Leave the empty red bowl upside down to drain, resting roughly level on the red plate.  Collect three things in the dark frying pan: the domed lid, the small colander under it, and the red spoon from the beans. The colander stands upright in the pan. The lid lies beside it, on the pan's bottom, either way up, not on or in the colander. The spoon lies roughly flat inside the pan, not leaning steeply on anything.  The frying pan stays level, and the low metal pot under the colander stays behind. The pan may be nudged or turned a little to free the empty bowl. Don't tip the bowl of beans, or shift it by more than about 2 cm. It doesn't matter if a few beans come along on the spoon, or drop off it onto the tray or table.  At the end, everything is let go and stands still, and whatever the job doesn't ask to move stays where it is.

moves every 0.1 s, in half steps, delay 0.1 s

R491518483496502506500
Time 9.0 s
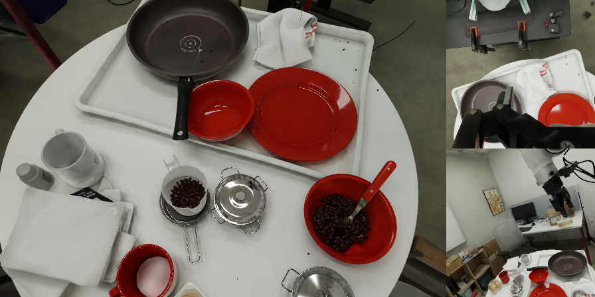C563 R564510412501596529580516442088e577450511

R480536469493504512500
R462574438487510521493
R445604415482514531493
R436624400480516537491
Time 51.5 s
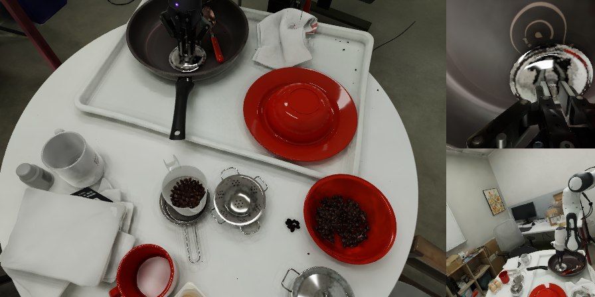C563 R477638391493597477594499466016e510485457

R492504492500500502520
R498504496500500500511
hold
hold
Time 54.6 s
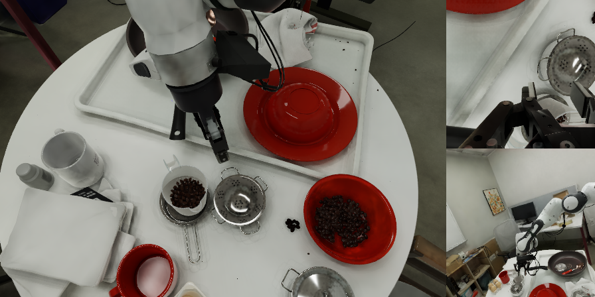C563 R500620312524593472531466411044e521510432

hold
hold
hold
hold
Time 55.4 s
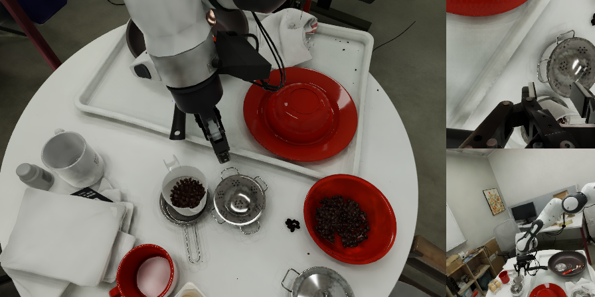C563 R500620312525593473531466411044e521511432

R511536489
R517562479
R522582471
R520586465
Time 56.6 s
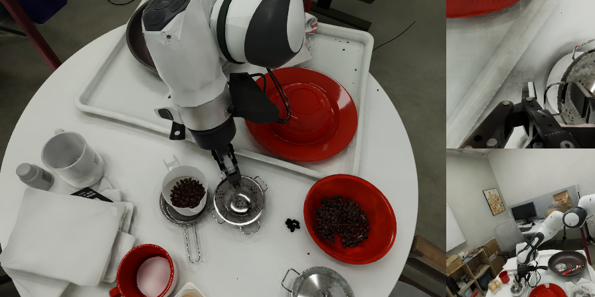C563 R506639307526593473531465411044e526530427

hold
R498502500502500502460
R500504502502500502460
R500504502502500502460
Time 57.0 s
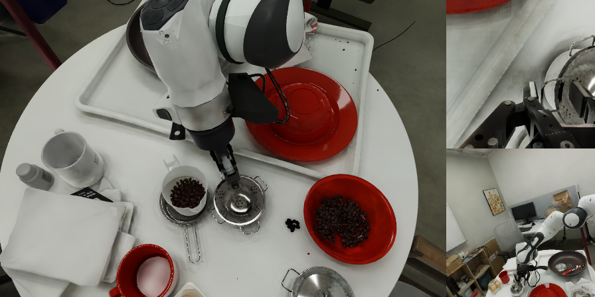C563 R506639306525593473531465412032e526530427

R500502502502500502468
R500502504502500502473
R500504504502500500474
R500504504502502500474
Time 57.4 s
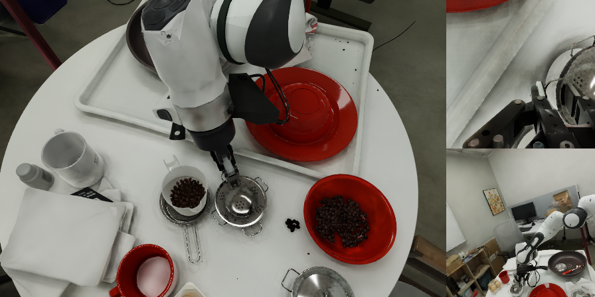C563 R506638306525593473532466412026e526530427

R500504504
R500504504
R500504504
R500504504
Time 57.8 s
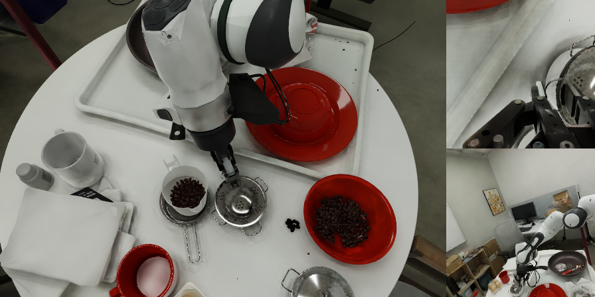C563 R506638306525593473531466411026e526530427

R500504504
R500504504
R500504504
R500504504
R504482504
R508462504
R514430505
R520402505
R504384538500478500490
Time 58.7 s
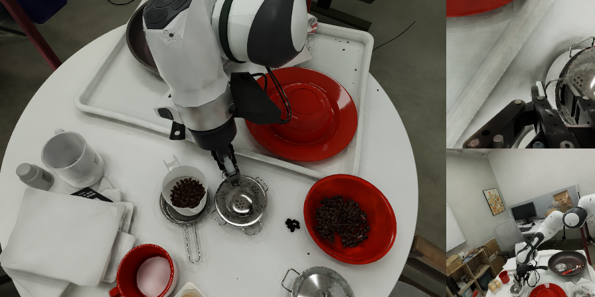C563 R506637306524593474531467411026e526528427

R485378577498460500490
R461394624500438498490
R445408657498424496490
R442426673498414494490
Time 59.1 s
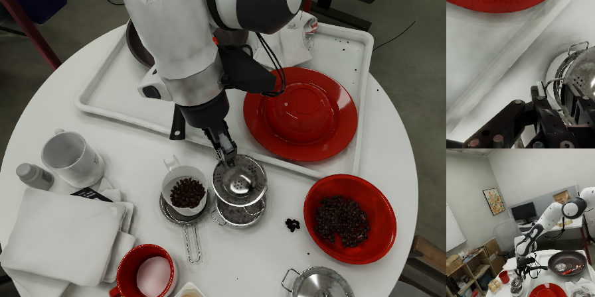C563 R501626315527594479547469417026e522516431

R447436675496408494490
R456446670494404494490
R460454660494402494490
R461462654492402494490
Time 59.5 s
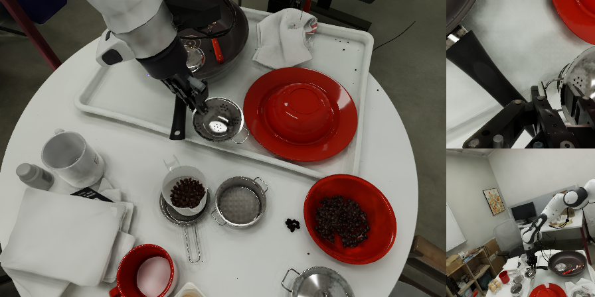C563 R488622341534594495576469443026e511506442

R457466650492402494490
R455470646490400493490
R453472645490400493490
R451474643490402493490
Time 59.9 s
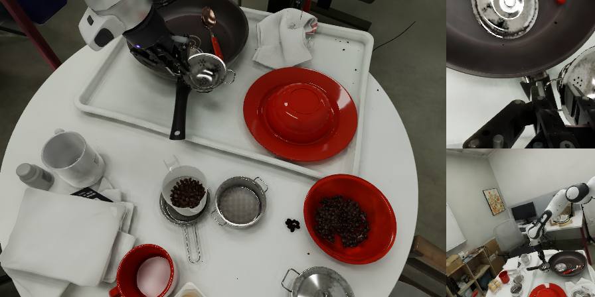C563 R475623369534593515594468489026e504502451

R451476643490402493490
R451484641492406494490
R451490641492410494490
R456496632492420494490
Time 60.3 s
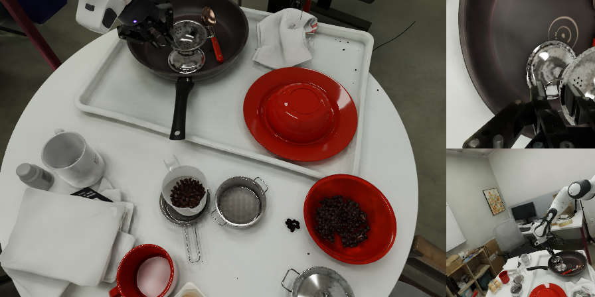C563 R466625389527592527590466526026e501499457

R459500622492430496490
R471498586490448497490
R483494555488460497490
R499484518488474497490
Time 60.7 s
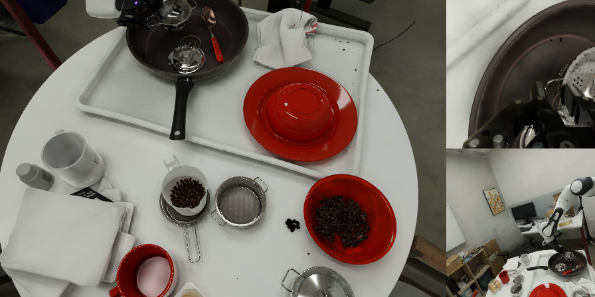C563 R457629409520591536578463550026e499496464

R506478494488482499490
R511474483488486499490
R509474479488488499490
R509474479488490499490
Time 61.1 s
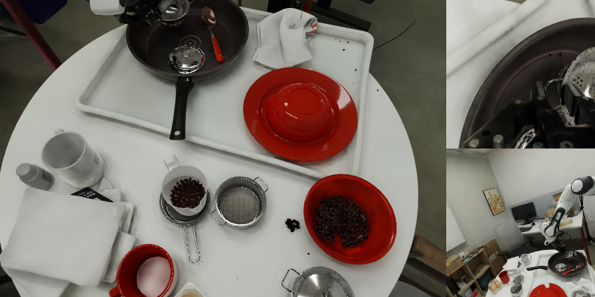C563 R457630413519591537575462555026e498495465

R509474479488490501490
R511476481490492499490
R513482487492496500490
R511490491
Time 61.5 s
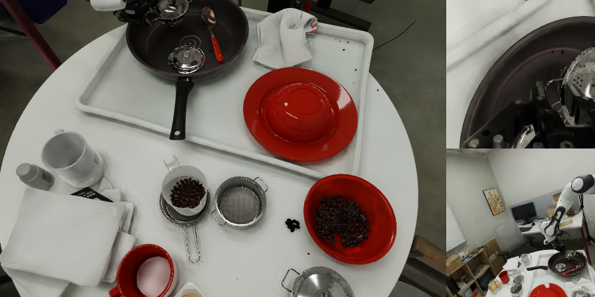C563 R457627411516593534572466560026e500492466

R508498496
R504504498
R500506500
R498506500
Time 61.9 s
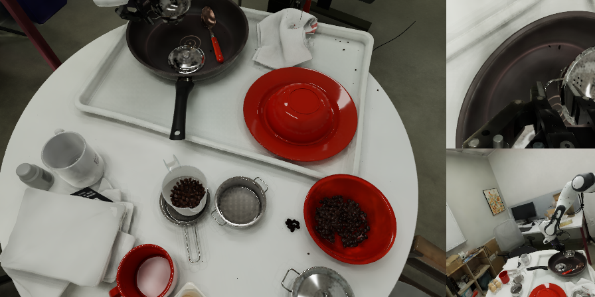C563 R458626411516593533572466560026e500490466

R496504498
R498504496
R500504494
R500504494
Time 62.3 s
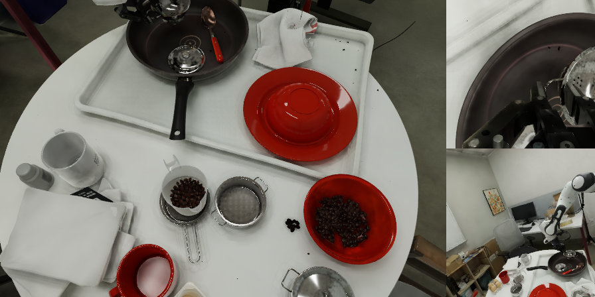C563 R458626411517593533572466560026e500490467

R498504496
R498504498
R498504498
R496504498
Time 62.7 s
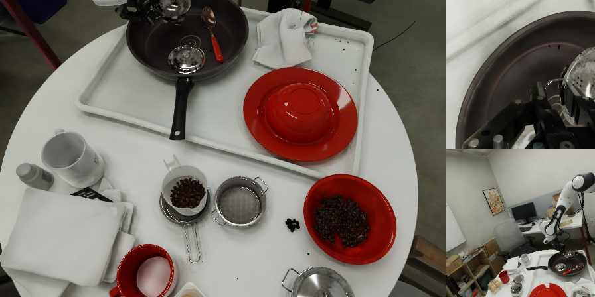C563 R458626411517593532572466560026e500491466

R496502498
R496502498
R496500498
R496500498
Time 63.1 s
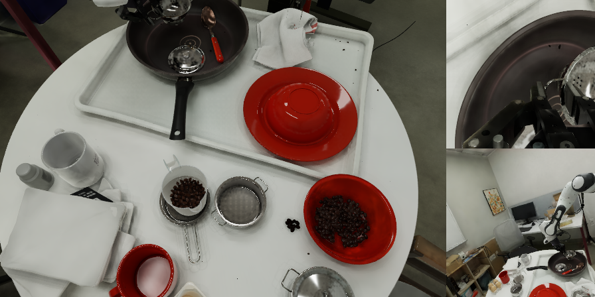C563 R458627411517593532572466560026e500491466

hold
hold
hold
R500514500
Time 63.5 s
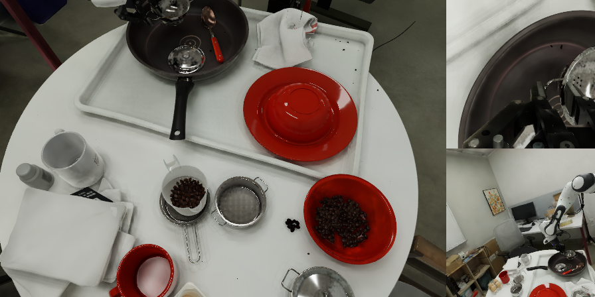C563 R458627410517593532573466560026e500492466

R500530502
R498546502
R496558502
R492554502
R488546503
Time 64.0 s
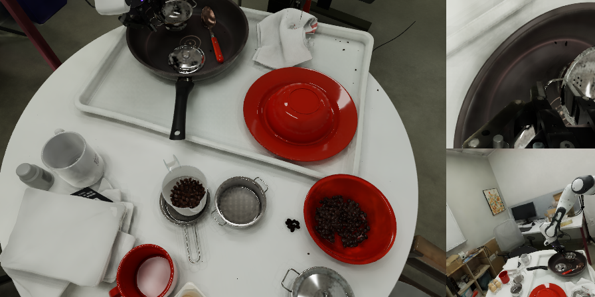C563 R459632410519593531572465560026e498495466

R486530503504498504490
R486516503504498506490
R486506503504496506490
R486502505504496506490
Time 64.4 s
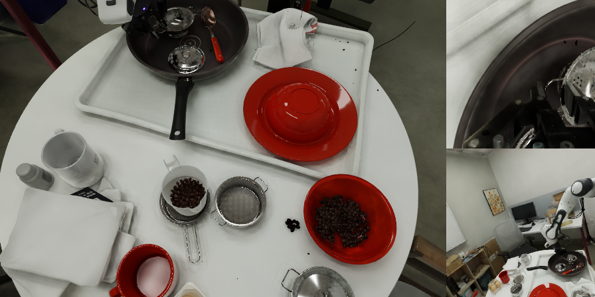C563 R459637410521593531572464559026e497498465

R488502505504496506516
R488502505504496506516
R492502506504496506516
R494502504504498504509
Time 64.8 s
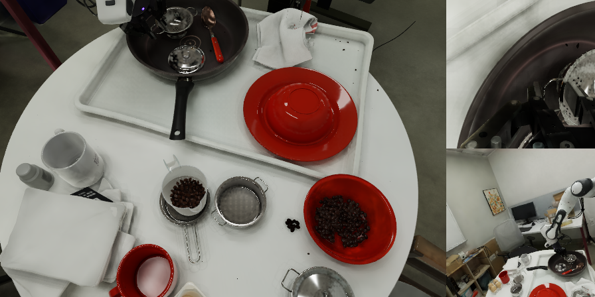C563 R458637410519593531572465560036e497498465

hold
hold
hold
hold
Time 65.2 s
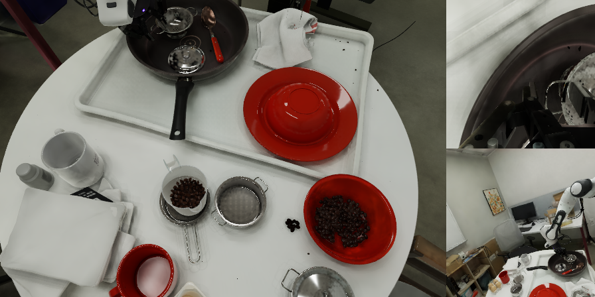C563 R457637410517593533572465560042e497498464

hold
hold
hold
R498474494
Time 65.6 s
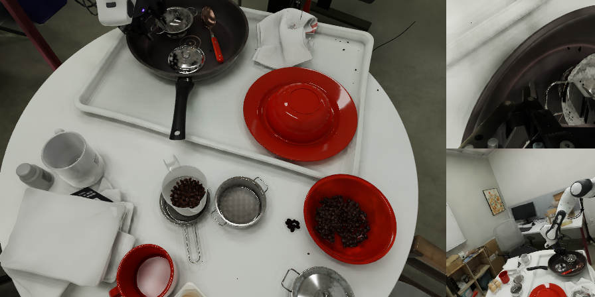C563 R457637410517593533572465560042e498498464

R495448488
R491398479
R493354476
R499328476
R505320480
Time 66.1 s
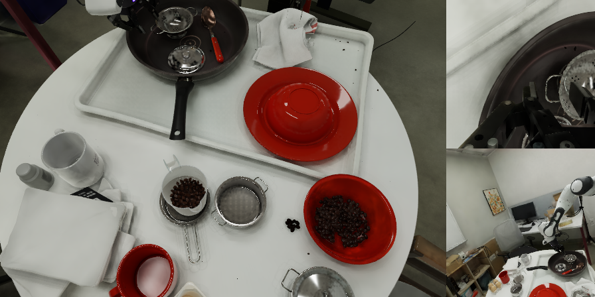C563 R453626407515593533574467559042e500494464

R511356489498498492540
R514394497498498492540
R518442505499498490540
R519476509499498488534
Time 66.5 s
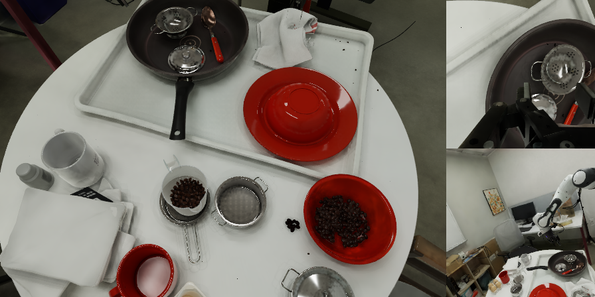C563 R452605404513594533574469559058e505484466

R521492509499498488525
R522496507499498488516
R522496507499498488507
R522496505499498488500
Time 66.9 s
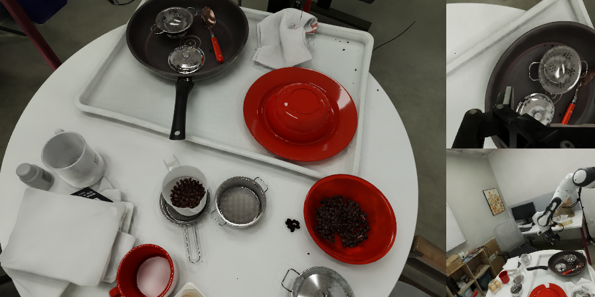C563 R452604404513593533574468559088e505483466

R518496505498500492500
R512498503
R508498502
R506498502
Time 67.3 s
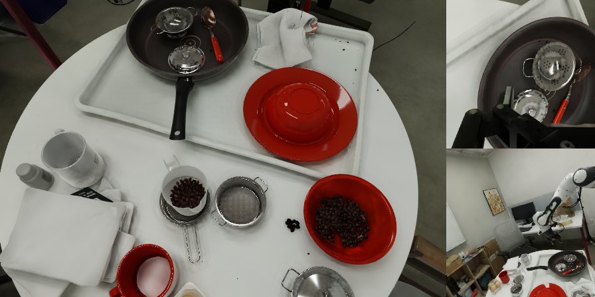C563 R454603405517593532573466560088e505483467

R502498500
hold
hold
hold
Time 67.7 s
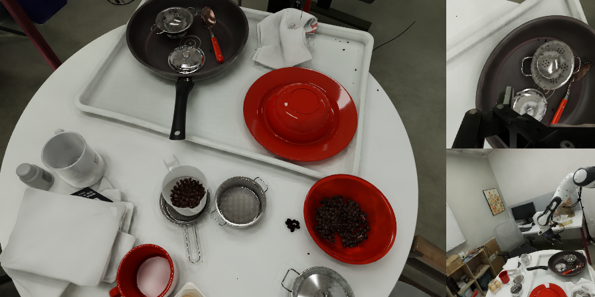C563 R454603404518593532572465560088e505483467

hold
hold
hold
hold
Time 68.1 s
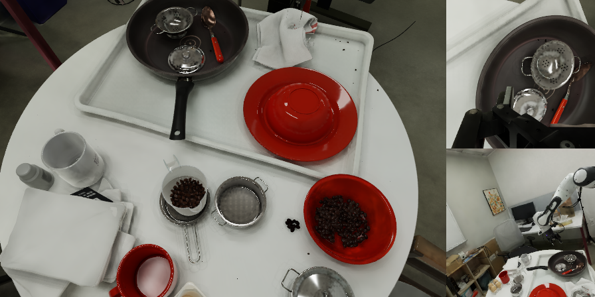C563 R454603404518593532572465560088e505483467

hold
hold
hold
hold
